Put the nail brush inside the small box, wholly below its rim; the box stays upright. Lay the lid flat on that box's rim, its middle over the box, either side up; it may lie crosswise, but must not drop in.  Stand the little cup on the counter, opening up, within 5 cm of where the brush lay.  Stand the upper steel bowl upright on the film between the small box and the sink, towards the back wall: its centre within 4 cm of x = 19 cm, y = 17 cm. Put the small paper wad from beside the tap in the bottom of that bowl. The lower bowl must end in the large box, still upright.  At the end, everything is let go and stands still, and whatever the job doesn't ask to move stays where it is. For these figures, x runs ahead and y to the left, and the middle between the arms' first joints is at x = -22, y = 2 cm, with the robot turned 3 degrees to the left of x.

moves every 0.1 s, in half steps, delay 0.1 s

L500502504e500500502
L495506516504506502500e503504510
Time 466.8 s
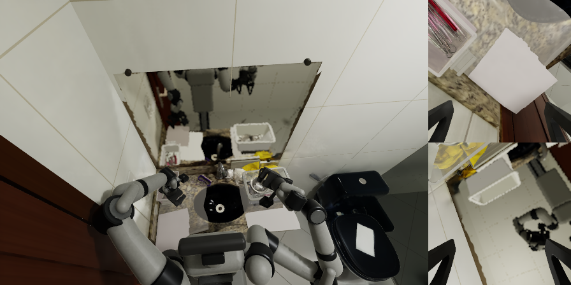C552 R557684353495562578412461526089e596711261 L444739346498600497578500438089e429630294

L491510533505514506500e506506521
L492518549507522509500e509512533
L497528560509528509500e512518543
L506532573509536507500e516522549
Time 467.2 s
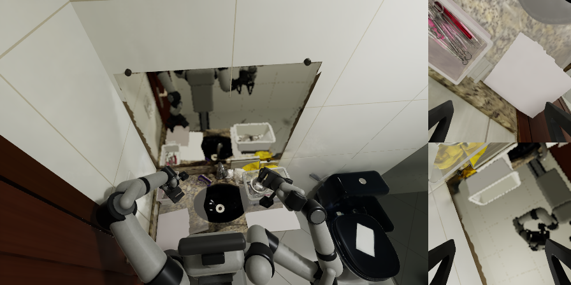C552 R557684353495562578412461526089e596711261 L441742353493600503571507430089e430632297

L512536579509542507500e518528554
L521540582509546509500e521532558
L533544581507550509500e523538560
L548550580505556508500e525544560
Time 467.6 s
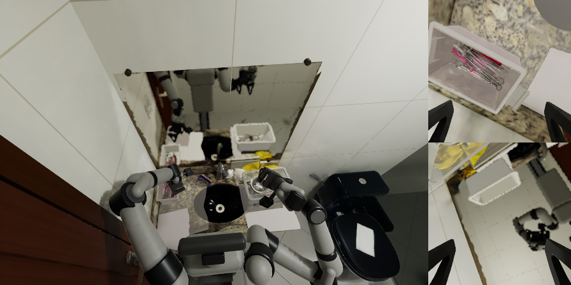C552 R557684353495562578412461526089e596711261 L442748371489598515546518413089e434637308

L556554573503558508500e527548558
L567558564501560506500e530550555
L576560554500562506500e532552551
L581560543497560508500e532554547
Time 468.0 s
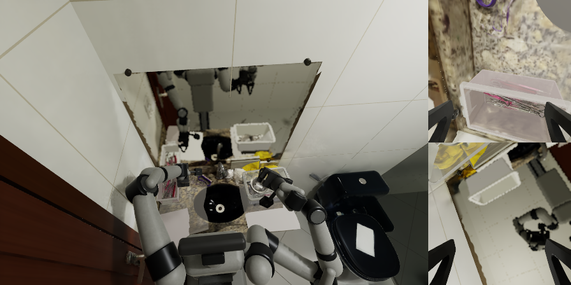C552 R557684353495562578412461526089e596711261 L452758386490597523506524403089e439646319

L584560531497556508500e533554543
L582558523496554506500e531552537
L575556514495550508500e530548531
L570548508495544508500e528544524
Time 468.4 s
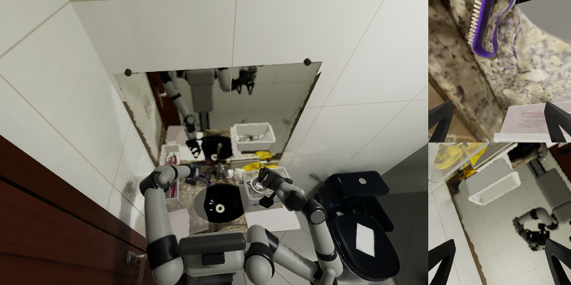C552 R557684353495562578412461526089e596711261 L466769394494597525466522409089e445656326

L564542501496538506500e524538520
L552532500498532504500e519530514
L538524497498522504500e515522509
L524516498498512502500e509514507
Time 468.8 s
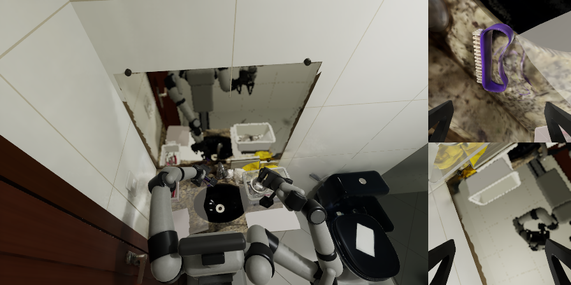C552 R557684353495562578412461526089e596711261 L476776395496597525443518420089e449663330

L516508499498506500500e506508502
L508502499
L506500499
L506500499
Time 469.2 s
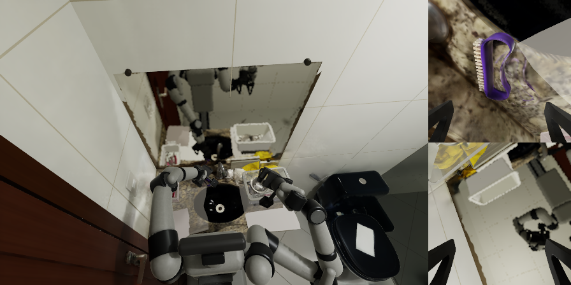C552 R557684353495562578412461526089e596711261 L478777395496597524440517422089e450664331

L506500500
L506500500
L506500499
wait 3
L504512502500502500494
L507524507500502500494
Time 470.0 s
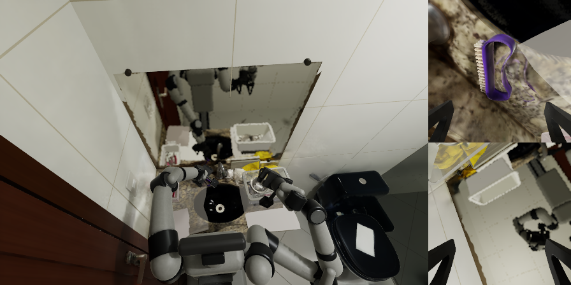C552 R557684353495562578412461526089e596711261 L478777395496597525440517422087e450665331

L509530507500500500488
L512530505500500500488
L509528507500502500488e493534507
L505522506500502500489e490530505
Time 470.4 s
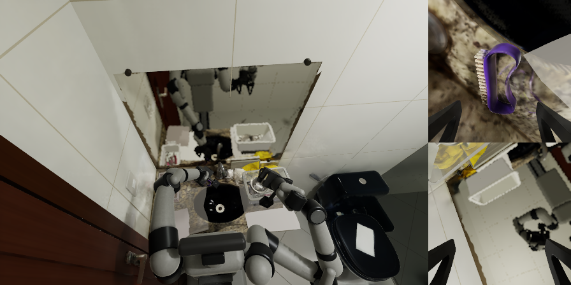C552 R557684353495562578412461526089e596711261 L481783397497597524438517423071e452670332

L496526506500498500492
L485528511
L490522505
L500524500
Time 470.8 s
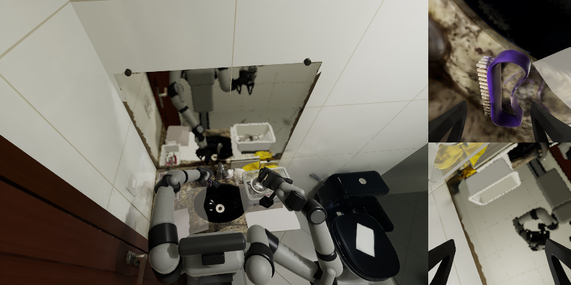C552 R557684353495562578412461526089e596711261 L481787398497597525439518423062e451675333

L498526506
L494522505
L496510500498500500494
L500502500500500500494
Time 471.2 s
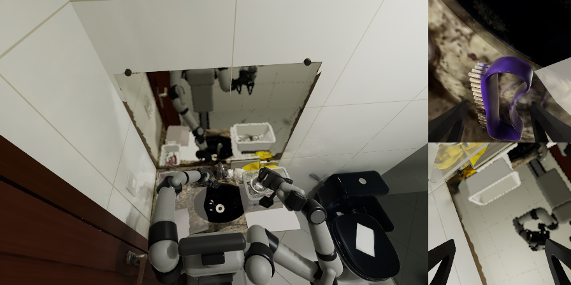C552 R557684353495562578412461526089e596711261 L481791399497597524439517423060e452679334

L498500502500500500488
L498500502500500500488
L498500502500500500488
L498500500500500500488
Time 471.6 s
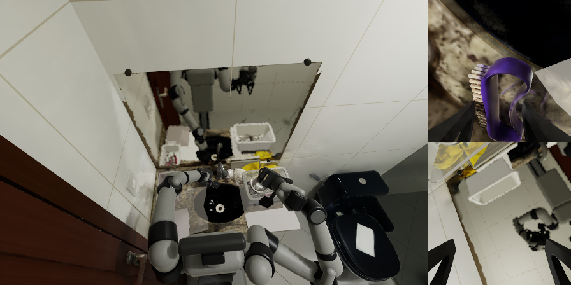C552 R557684353495562578412461526089e596711261 L481791399497597524439517423043e452679334

L498500500500500500488
L498500500500500500488
L498500500500500500494
L500500500500500500494
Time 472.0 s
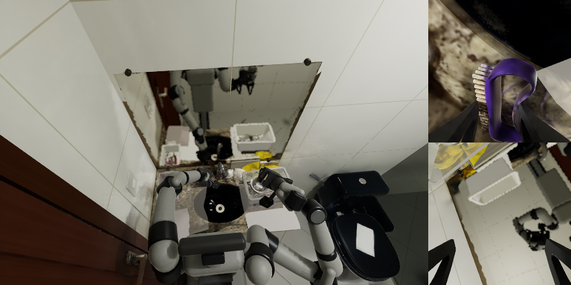C552 R557684353495562578412461526089e596711261 L481791399497597524439517423038e452679334

L498488498500500500494
L496476496500500500504
L496468498
L492464501e482474495
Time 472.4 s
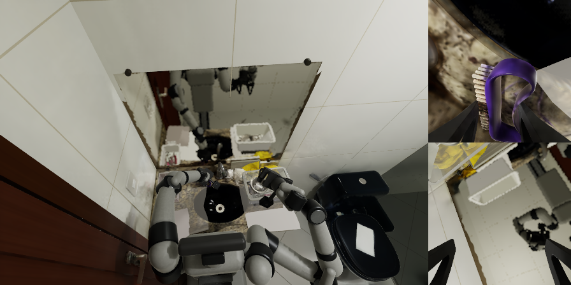C552 R557684353495562578412461526089e596711261 L481789398498597524438517423038e451677333

L492466499e480476494
L492466501
L490464503
L492466503
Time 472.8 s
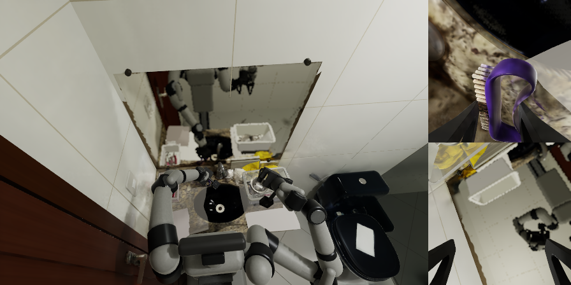C552 R557684353495562578412461526089e596711261 L481784396498597523438517424038e448672332

L494466501
L494466501
L494464501
L494464501
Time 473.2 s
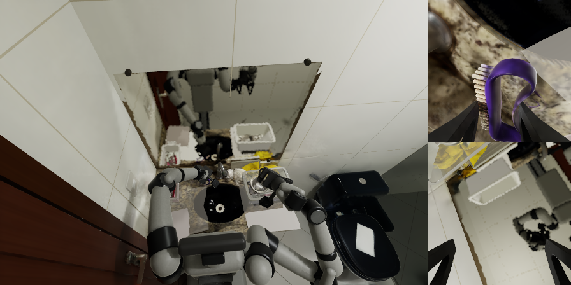C552 R557684353495562578412461526089e596711261 L480778396498597523438517424038e447667331

L496464500
L496464500
L496464500
L496466502
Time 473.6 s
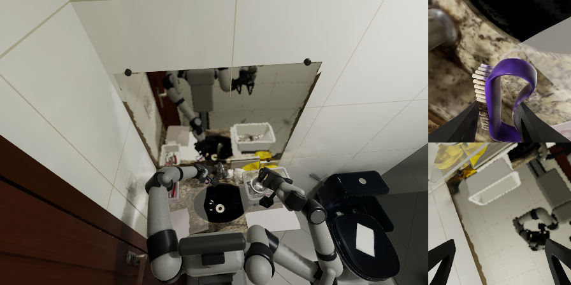C552 R557684353495562578412461526089e596711261 L479772395497597523438517424038e446663330

L498478502
L498488502
L500496500
L500496502
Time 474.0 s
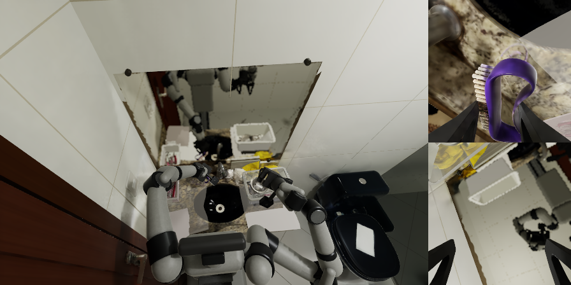C552 R557684353495562578412461526089e596711261 L479769395497597524438517423038e445660329

L500496502
L500496502
L500496502
L500496502
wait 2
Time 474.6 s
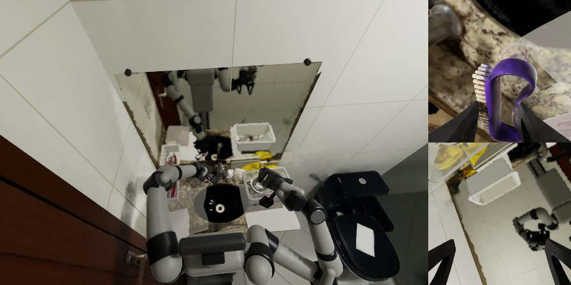C552 R557684353495562578412461526089e596711261 L479769395497597524438517423038e445660328

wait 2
L488498497500504502500
L479496492498510502500
L469494491496514502500
L463498491496514502500
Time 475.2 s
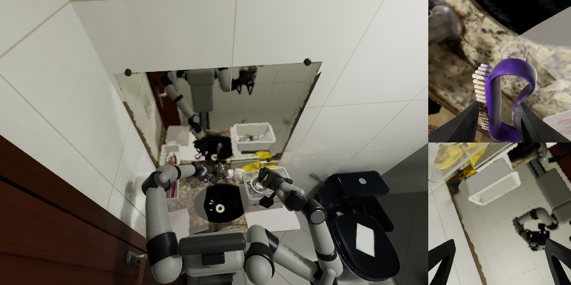C552 R557684353495562578412461526089e596711261 L478767395499597523436517425038e444659328

L463500489498514502500
L469498491498512502500
L473496492498512500500
L473496492498514500500e475498490
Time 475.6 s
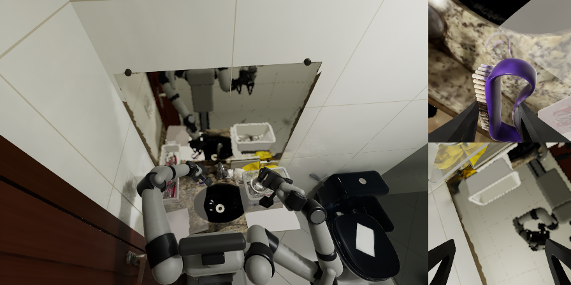C552 R557684353495562578412461526089e596711261 L471767392500598520429514431038e440657326

L466498493498514500500e471500490
L469498491496512500500
L473500488496514500500
L475500490496514500500
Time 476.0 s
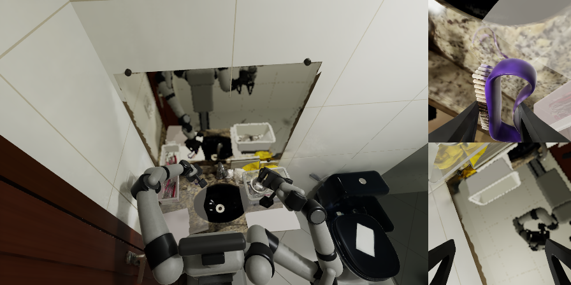C552 R557684353495562578412461526089e596711261 L466766390501598518423513437038e437656324

L468498493498512500500
L464498493498512500500
L467498491498512500500
L466496493498514500500e477502490
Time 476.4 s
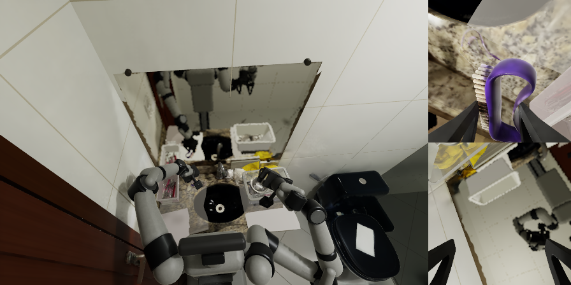C552 R557684353495562578412461526089e596711261 L461765388503599515418511443038e434655323

L466496493498514500500e475504490
L470498494498510500500
L473504488496512500500
L473504488496512500500
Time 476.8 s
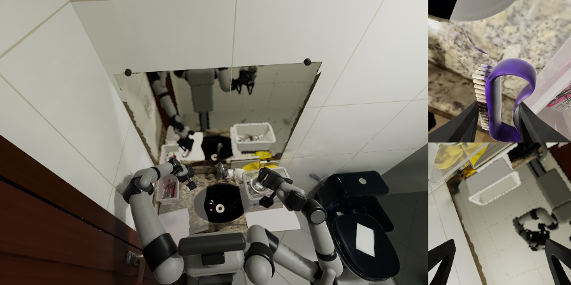C552 R557684353495562578412461526089e596711261 L455763387503599514414509451038e431655321

L469502491496512500500
L469502491496512500500
L469504489496512498500
L469506487496512498500
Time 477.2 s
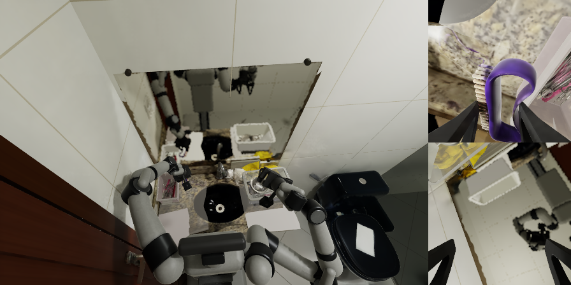C552 R557684353495562578412461526089e596711261 L450762387504599512410509458038e430655320

L475506488496508500500
L475506490496508500500e484510497
L473506488496512500500e484512497
L467506489496510500500
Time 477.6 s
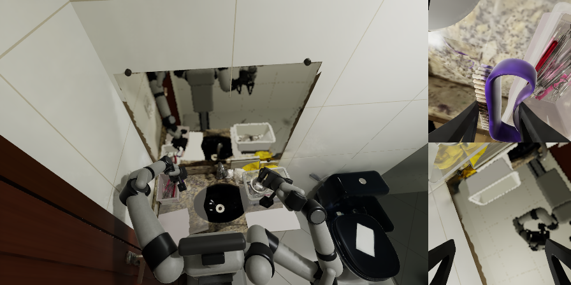C552 R557684353495562578412461526089e596711261 L443762385504600509407507465038e428656319

L469504491496510498500
L473504492496512498500
L471504490496512498500
L477502490496510498500
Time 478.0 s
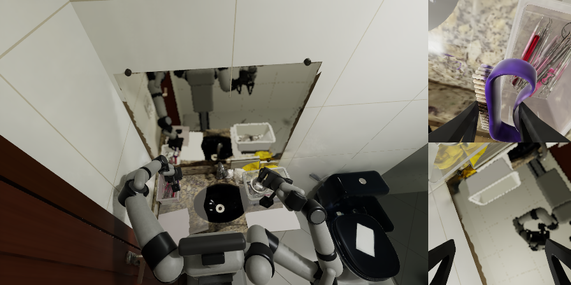C552 R557684353495562578412461526089e596711261 L438762384504600507404506471038e426657319

L477504492496510498500
L475506492494512498500
L473508490494512498500
L475508490496510500500
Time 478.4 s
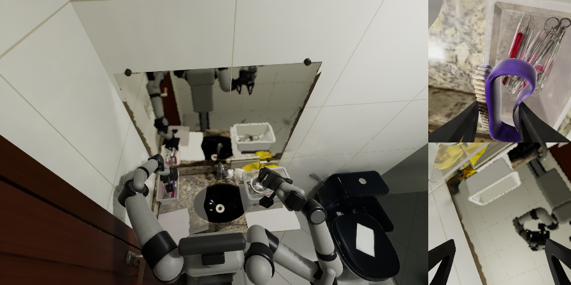C552 R557684353495562578412461526089e596711261 L432762383504600505403505478038e426658319

L479508490496510498500
L475506490494512498500
L477506490494510498500
L491518491496506498500
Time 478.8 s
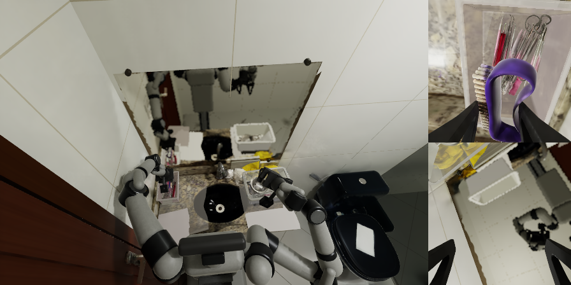C552 R557684353495562578412461526089e596711261 L426762382504600503401504485038e425660320

L501530492
L503538492
L500536496498504498500
L500534498
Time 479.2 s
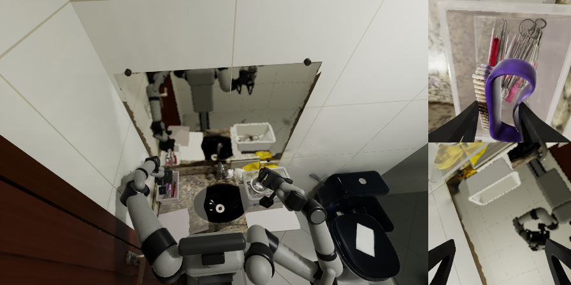C552 R557684353495562578412461526089e596711261 L424767381504600501401504487038e425663321

L502532500
L502532498
L502526496498504498500
L504524496
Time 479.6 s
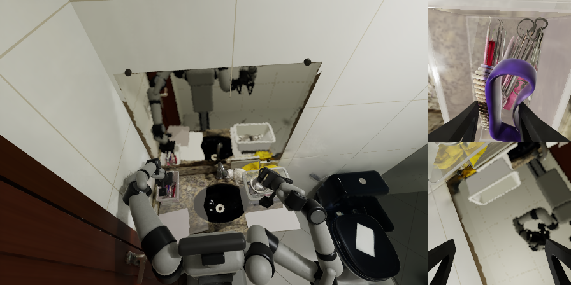C552 R557684353495562578412461526089e596711261 L423772381504600501401504488038e426667323

L506524499
L506526499
L504524498
L504520498
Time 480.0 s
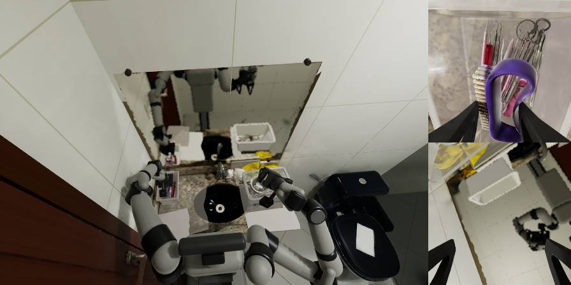C552 R557684353495562578412461526089e596711261 L423776381504600500401504489038e426670324

L506518499
L506518499
L506518499
L504516498
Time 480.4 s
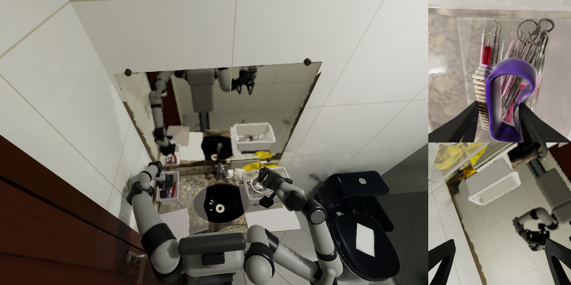C552 R557684353495562578412461526089e596711261 L423780381504600500401504489038e427672325

L504514498
L504514498
L506514499
L506514499
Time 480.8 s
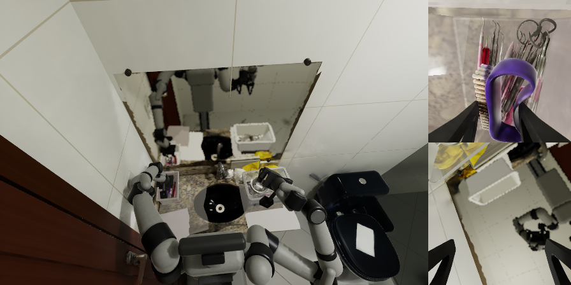C552 R557684353495562578412461526089e596711261 L423781381504600500401504489038e427673325

L506514499
L506514499
L506514497
L506514499
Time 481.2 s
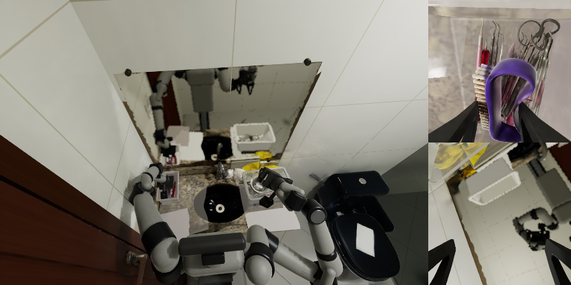C552 R557684353495562578412461526089e596711261 L423783381504600500401504489038e427675326

L504514498
L504512498
L506508499
L506504499
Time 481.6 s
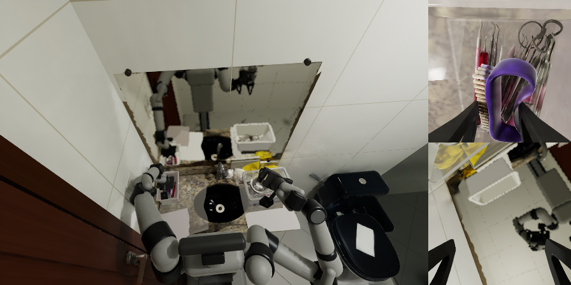C552 R557684353495562578412461526089e596711261 L423785381504600500401504489038e427676326

L506504499
L504504498
L504504498
L504504498
hold
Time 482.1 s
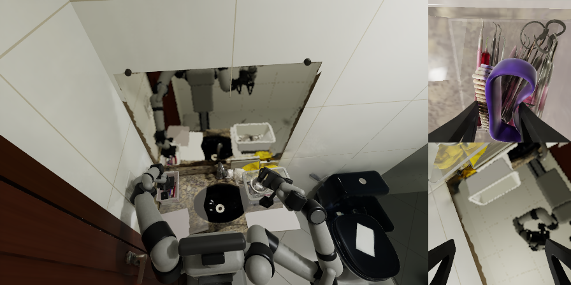C552 R557684353495562578412461526089e596711261 L423785381505600500401505489038e427676326

hold
hold
L500500500500500500514
L500500498500500500510
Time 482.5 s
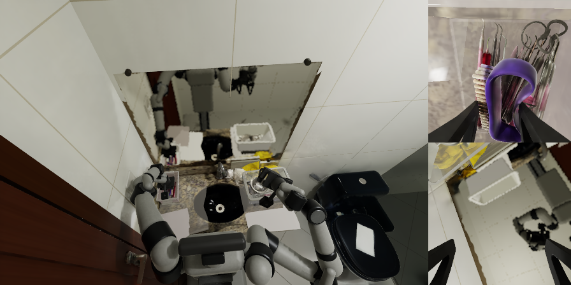C552 R557684353495562578412461526089e596711261 L424785381505600500401505489040e428676326

L500500498500500500505
hold
hold
hold
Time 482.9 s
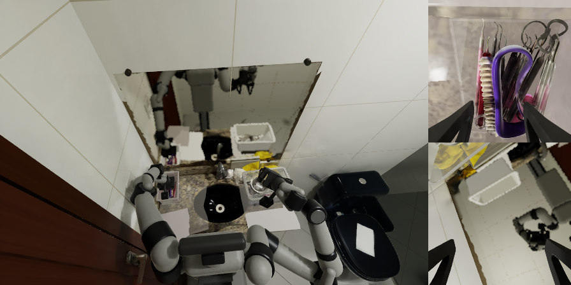C552 R557684353495562578412461526089e596711261 L424785381505600500401505489048e427676326

L500488500
L498474502
L496466504
L494464501
L494468496
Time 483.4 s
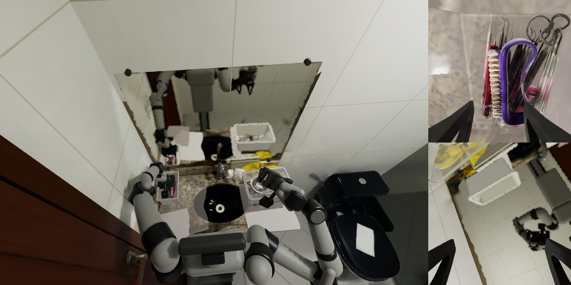C552 R557684353495562578412461526089e596711261 L425781382507600502401507490048e427674325

L490480495
L490478497
L491474493
L490468495
